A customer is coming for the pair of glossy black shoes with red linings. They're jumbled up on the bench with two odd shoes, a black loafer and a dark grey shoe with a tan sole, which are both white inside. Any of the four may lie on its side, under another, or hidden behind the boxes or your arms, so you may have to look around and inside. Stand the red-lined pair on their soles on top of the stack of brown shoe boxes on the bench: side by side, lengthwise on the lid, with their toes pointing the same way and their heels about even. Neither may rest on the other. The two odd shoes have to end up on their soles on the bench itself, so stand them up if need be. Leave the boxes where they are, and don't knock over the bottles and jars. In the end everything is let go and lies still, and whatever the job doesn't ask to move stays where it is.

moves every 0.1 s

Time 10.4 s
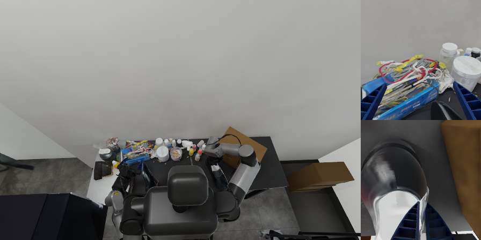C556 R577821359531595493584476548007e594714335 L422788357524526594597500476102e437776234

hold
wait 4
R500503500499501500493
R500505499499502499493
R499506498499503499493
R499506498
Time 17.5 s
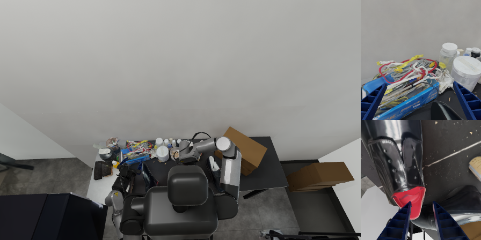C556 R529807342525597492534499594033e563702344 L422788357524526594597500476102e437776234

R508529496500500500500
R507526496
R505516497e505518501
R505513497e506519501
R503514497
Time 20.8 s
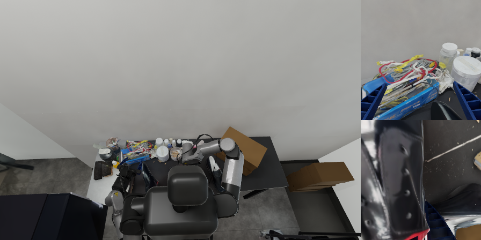C556 R534810341525596492534499594009e570707344 L422788357524526594597500476102e437776234

R500498501
R500498501
R500498501
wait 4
R506483503501492502491
R512466506501484504491
R517458510502482505491
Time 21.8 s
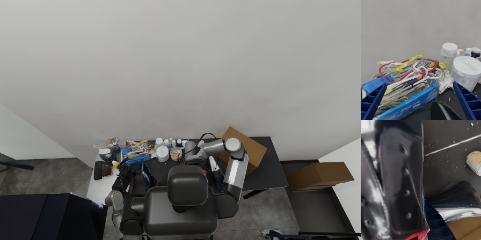C556 R537801343522597496519500598009e576701341 L422788357524526594597500476102e437776234

R518460511503482506491
R520462511503482505491e532466475
R522464511503482504491e531469472
R524466514504482503491
R526468514503482503491
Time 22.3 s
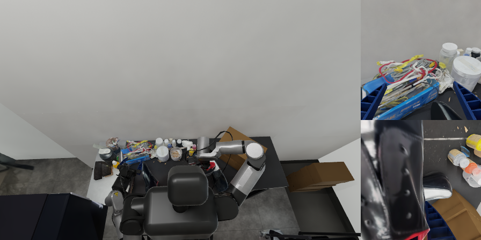C556 R548783349514599506484496599009e593688329 L422788357524526594597500476102e437776234

R526470514503482503491
R528471515503483502491
R529474515503483502491
R529475516503483502491
R530476517503483501491
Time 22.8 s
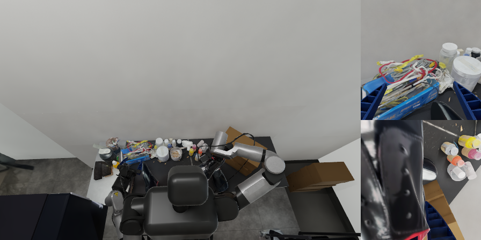C556 R562769356508599514450492587009e608686313 L422788357524526594597500476102e437776234

R530477518504483501491
R530480518503484501491
R529482518503484500491
R519489512502491500491
R519491513502491500491
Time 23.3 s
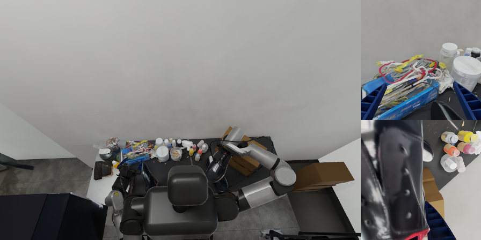C556 R574761364503598519428489568009e615687303 L422788357524526594597500476102e437776234

R523490517501485500491
R529489522502483500491
R528491522502483500491
R527494522502484499491
R525497522502484499491
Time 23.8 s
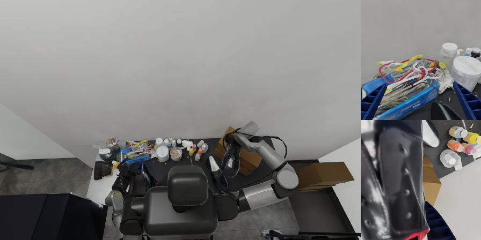C556 R586756375497597522409488540009e617688300 L422788357524526594597500476102e437776234

R523500521502483499491
R522502521501483499491
R520504521501483499491
R518505521501483499491
R517507519501483498491
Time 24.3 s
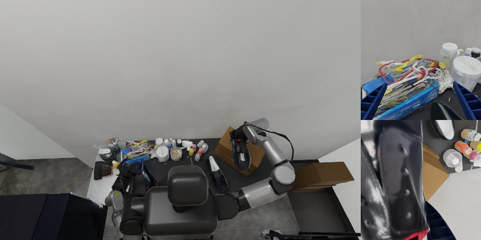C556 R595757385491597523401490506009e616689304 L422788357524526594597500476102e437776234

R516507518501483498491
R514507516501483499491
R514506515501483499491
R513506514501483499491
R511506513502483499491
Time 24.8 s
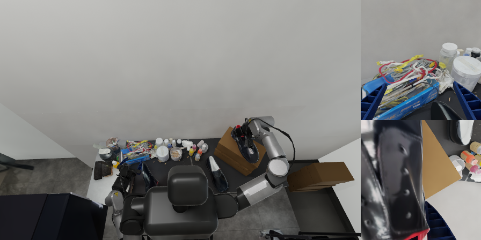C556 R600760393486597521405492471009e613691311 L422788357524526594597500476102e437776234

R511506512502483499491
R511506511501483498491
R507504508500490499491
R505504507501492500491
R506505506501489500491
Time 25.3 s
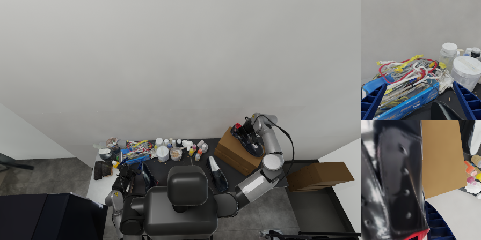C556 R603762397482596519415494447009e610694317 L422788357524526594597500476102e437776234

R507506506501490499491
R504504505500495499491
R503503503500495500491
R503504503501493500491
R504506504501492499491
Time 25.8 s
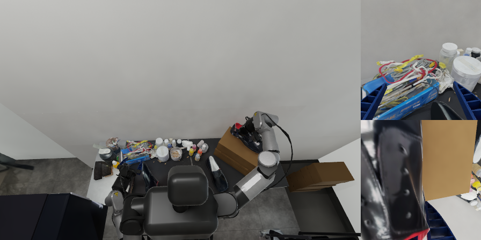C556 R605764399480596518424496435009e607697321 L422788357524526594597500476102e437776234

R503506504501492500491
R502505503501495500491
R503503501
R502501501
R502501501
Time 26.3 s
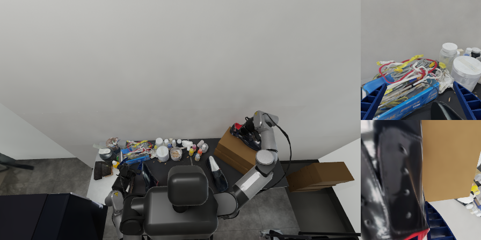C556 R605765400478596517428496430009e606698323 L422788357524526594597500476102e437776234

hold
hold
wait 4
R499502499
R498504499499499500491
R498505498
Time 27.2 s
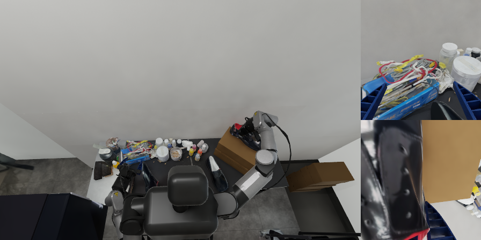C556 R605766400479596517429496430009e606699323 L422788357524526594597500476102e437776234

R498506499
R498506498
R499504498
R499504499
R499504499
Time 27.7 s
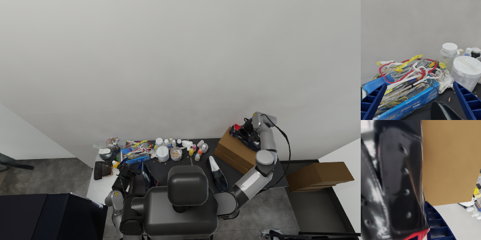C556 R605769400479596516429496430009e606699323 L422788357524526594597500476102e437776234

R499505499
R500505499
R500504499
R500503499
R500502499
R500502499
R500502499
R500502498
R500501499
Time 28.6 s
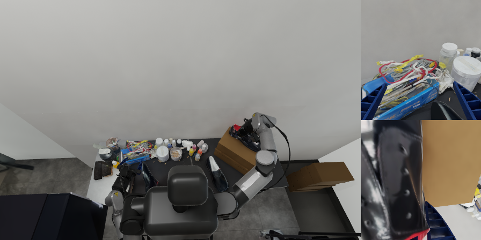C556 R604770400479596517429496430009e607700323 L422788357524526594597500476102e437776234

R500500500
hold
hold
hold
hold
R500500500500500500521
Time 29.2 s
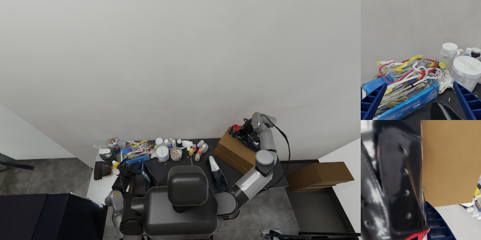C556 R604770400479596516429496430011e606700323 L422788357524526594597500476102e437776234

R500500500500500500521
R500500500500500500516
hold
hold
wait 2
R502488498
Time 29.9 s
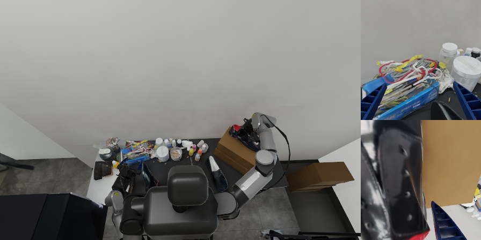C556 R604769399479596516429496430028e606700323 L422788357524526594597500476102e437776234

R504477496
R507470497
R507470497
R507470497
R506470496
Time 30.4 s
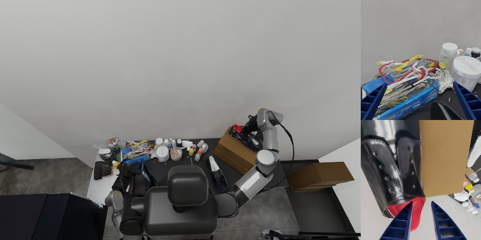C556 R607756397478596516429495430028e605696323 L422788357524526594597500476102e437776234

R503481499
R504493500
hold
hold
hold
hold
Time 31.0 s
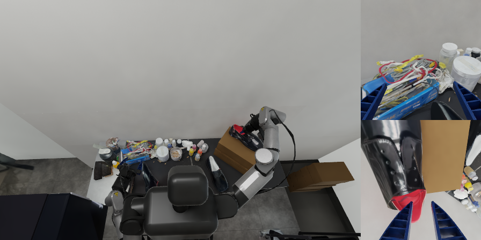C556 R608753397479596516429496430028e604693322 L422788357524526594597500476102e437776234

R485500495500500500540
R471501489500500500540
R464501485500498500540
R477501490500498500540
R478503490499498501529
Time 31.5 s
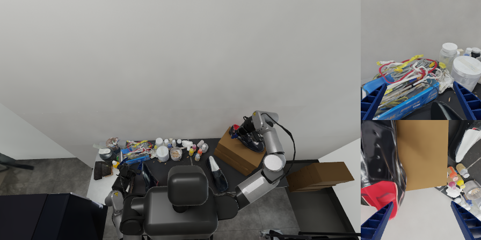C556 R596754392478596516429495430094e610689314 L422788357524526594597500476102e437776234

R473505489498500501513
R466506486498499502500
R477503491
R478504491498499501500
R472506489497499502500
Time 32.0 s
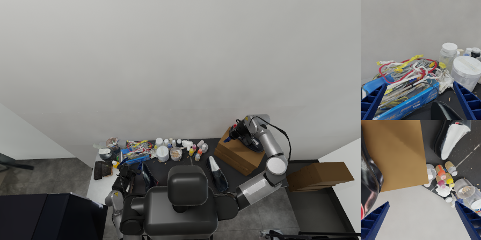C556 R583757386476596512429490430101e611689312 L422788357524526594597500476102e437776234

R466507487496498503500
R477505491497499502500
R477506491498499501500
R471507489497499502500
R466509487496498502500
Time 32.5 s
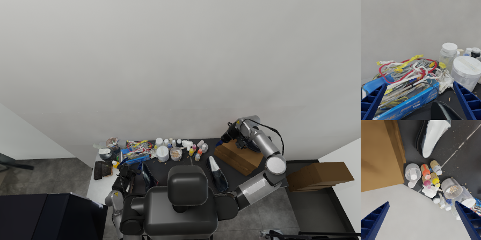C556 R570760380472596505430484430101e611689312 L422788357524526594597500476102e437776234

R477506492497499502500
R477507490497499502500
R472509488497500502500
R465510485496499502500
R478507490497499501500
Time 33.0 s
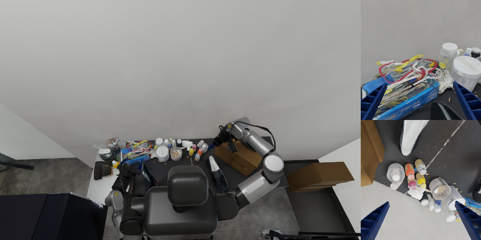C556 R556764374469595500432478431101e609689315 L422788357524526594597500476102e437776234

R478507490497499502500
R472509488496500502500
R466512485495499502500
R478508490497499501500
R478508489497499501500
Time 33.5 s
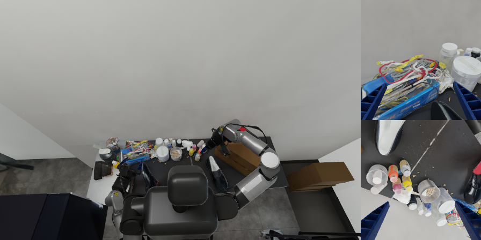C556 R544768369467594494432472432101e606689319 L422788357524526594597500476102e437776234

R472509488496500502500
R466512484495499502500
R479508489497500501500
R479508488497500501500
R473510487496501502500
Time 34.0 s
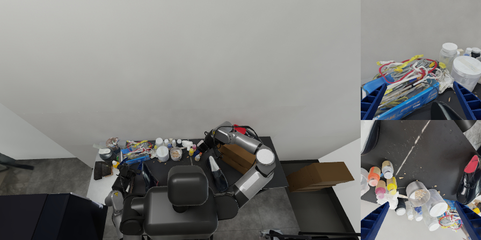C556 R532772362464593488433466435101e602690323 L422788357524526594597500476102e437776234

R467513483495500502500e491511514
R479508488497499501500e495510509
R479508488497499501500
R474511487496501501500
R468514482495500502500
